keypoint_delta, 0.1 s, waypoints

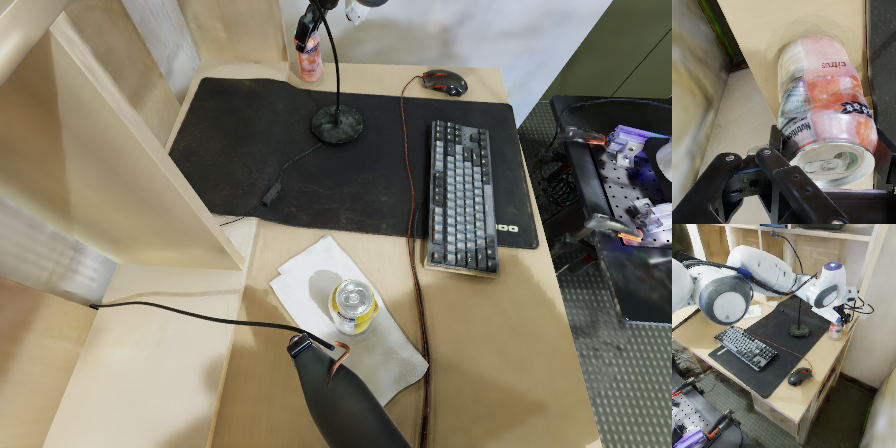R -77 485 762, -36 92 14, -38 -1 -92, 64. Camera 586, -1 88 47, 100 1 0

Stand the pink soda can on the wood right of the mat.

R499501502500500501501501510
